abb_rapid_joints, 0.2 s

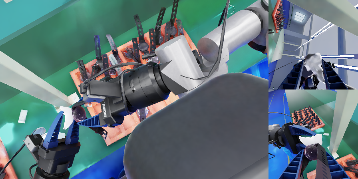R joints -56 -54 57 -143 136 -46 128, 259 106 313, 22 84 -49, 93 -34 -16, 45. L joints 32 27 1 -119 -34 -55 -84, 270 139 314, 63 -72 30, 13 48 87, 44. Camera 129 26 897, 19 -12 -97, -52 -86 0
T_ROB_R: MoveAbsJ [-55.8,-53.6,57.0,-142.8,135.9,-45.6,128.2], vmax, fine, tool0;
T_ROB_R: g_MoveTo 44.9;
T_ROB_L: MoveAbsJ [31.6,26.7,0.6,-118.8,-34.1,-55.4,-83.6], vmax, fine, tool0;
T_ROB_L: g_MoveTo 43.6;

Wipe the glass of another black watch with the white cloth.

T_ROB_R: MoveAbsJ [-56.0,-53.7,57.2,-142.7,135.4,-46.3,128.4], vmax, fine, tool0;
T_ROB_R: g_MoveTo 0.0;
T_ROB_L: MoveAbsJ [31.6,26.9,1.0,-119.3,-33.7,-55.5,-83.9], vmax, fine, tool0;
T_ROB_L: g_MoveTo 0.0;
